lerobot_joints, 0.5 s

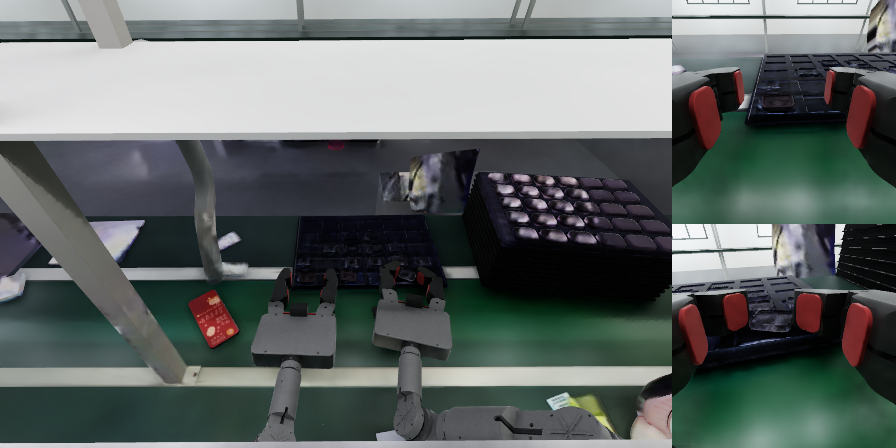R joints 129 -103 -46 26 -9 -73 -34, 752 -231 772, 95 -23 -20, -24 -97 -2, 20. L joints -90 -106 156 -48 95 64 -114, 709 83 796, 97 -5 -24, -6 -100 -4, 106. Torso joints 582. Base. Camera 133 0 1529, 74 0 -68, 0 -100 -1
{"right_j1.pos": 128.9, "right_j2.pos": -102.8, "right_j3.pos": -46.1, "right_j4.pos": 26.2, "right_j5.pos": -9.1, "right_j6.pos": -72.7, "right_j7.pos": -33.9, "right_grip.pos": 19, "left_j1.pos": -89.9, "left_j2.pos": -105.9, "left_j3.pos": 155.6, "left_j4.pos": -47.7, "left_j5.pos": 94.6, "left_j6.pos": 63.7, "left_j7.pos": -114.3, "left_grip.pos": 100, "t1.pos": 582.0, "forward.pos": 0.0, "left.pos": 0.0, "turn_left.pos": 0.0}

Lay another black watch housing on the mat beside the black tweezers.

{"right_j1.pos": 134.1, "right_j2.pos": -97.4, "right_j3.pos": -39.4, "right_j4.pos": 46.1, "right_j5.pos": -13.0, "right_j6.pos": -84.5, "right_j7.pos": -39.8, "right_grip.pos": 10, "left_j1.pos": -89.9, "left_j2.pos": -105.9, "left_j3.pos": 155.6, "left_j4.pos": -47.7, "left_j5.pos": 94.6, "left_j6.pos": 63.7, "left_j7.pos": -114.3, "left_grip.pos": 100, "t1.pos": 582.0, "forward.pos": 0.0, "left.pos": 0.0, "turn_left.pos": 0.0}
